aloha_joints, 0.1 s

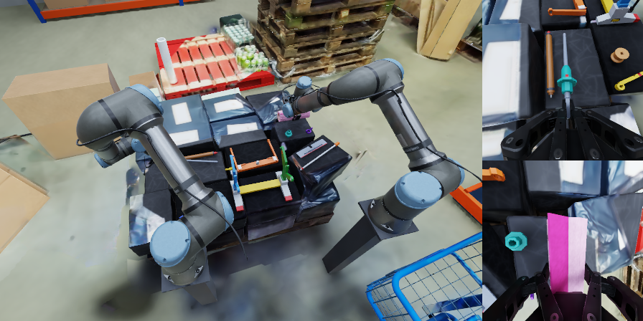R joints -74 -153 -75 -30 84 -73, 812 -326 97, 26 -2 -97, 97 -2 26, 69. L joints -61 -146 -91 -47 69 -235, 638 495 70, -3 -44 -90, -100 7 0, 9. Camera -264 245 1146, 59 -12 -79, -22 -98 -1
[-1.059, -2.552, -1.585, -0.814, 1.206, -4.099, 0.11, -1.283, -2.664, -1.311, -0.515, 1.460, -1.268, 0.79]

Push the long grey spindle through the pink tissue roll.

[-1.060, -2.542, -1.589, -0.821, 1.206, -4.100, 0.00, -1.281, -2.655, -1.331, -0.497, 1.465, -1.270, 0.79]
